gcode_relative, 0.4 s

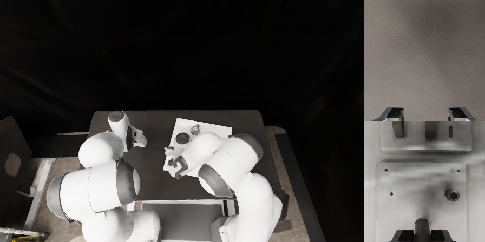R 387 19 54, 6 -2 -100, -24 -97 0, 15. L 423 311 180, 0 0 -100, -24 -97 0, 39. Camera -81 49 1200, 54 -2 -84, -3 -100 1

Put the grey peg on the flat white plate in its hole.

T1 G91 G1 X0.7 Y0.4 Z2.7 A0.0 B0.0 C0.0 S0.0
T2 G91 G1 X0.0 Y0.0 Z0.0 A0.0 B0.0 C0.0 S39.7
